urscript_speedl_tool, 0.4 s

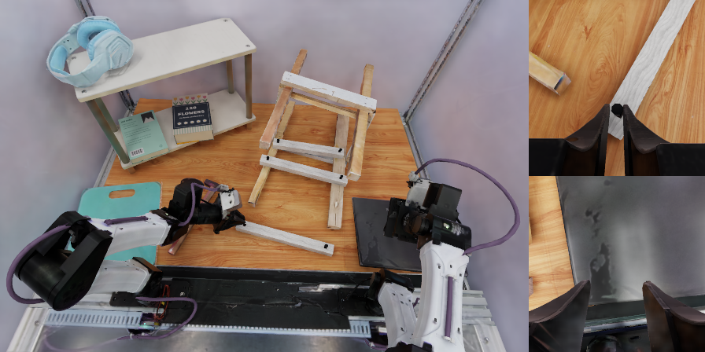R 380 718 323, 11 82 56, 98 0 -20, 52. L -45 779 379, 90 39 21, 22 4 -98, 9. Camera 846, 2 82 57, 100 -3 0

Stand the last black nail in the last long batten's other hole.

speedl(in_tool([0.000, 0.000, 0.000, 0.00, 0.00, 0.00]), a=5) # right
rq_move(108) # right
speedl(in_tool([-0.022, 0.001, 0.011, 0.00, 0.00, -0.01]), a=5) # left
rq_move(255) # left
